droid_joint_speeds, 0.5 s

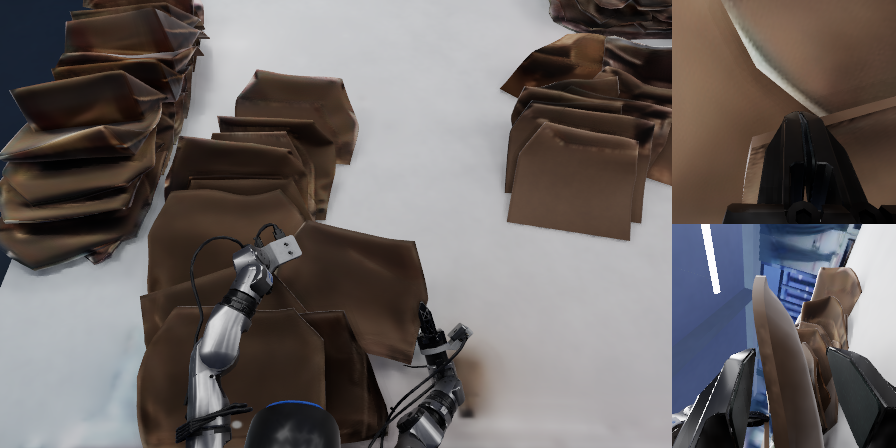R joints -37 -17 -57 58 36 39 72, 354 -240 108, 89 28 35, 39 -11 -91, 44. L joints -103 29 -87 60 -34 45 -54, 425 105 141, 32 -13 -94, -85 -48 -23, 0. Camera 48 -31 1028, 49 -1 -87, 2 -100 2

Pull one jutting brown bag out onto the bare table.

[0.01, -0.08, -0.12, 0.07, 0.09, 0.05, -0.04, 0.83, 0.00, 0.00, 0.00, 0.00, 0.00, 0.00, 0.00, 1.00]
